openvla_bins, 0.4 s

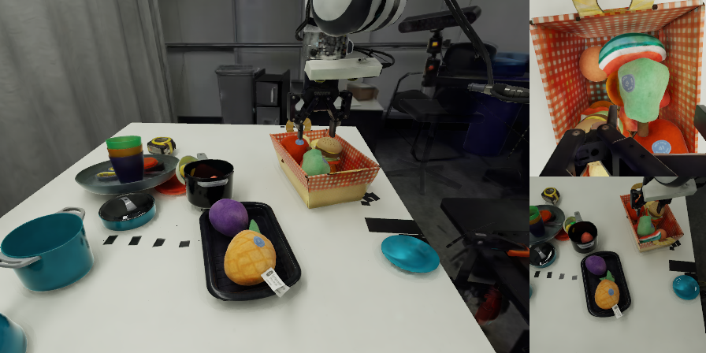R 119 -94 691, 0 88 48, -98 9 -17, 73. Camera 399, 0 -88 -48

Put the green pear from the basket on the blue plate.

128 149 139 127 135 132 211
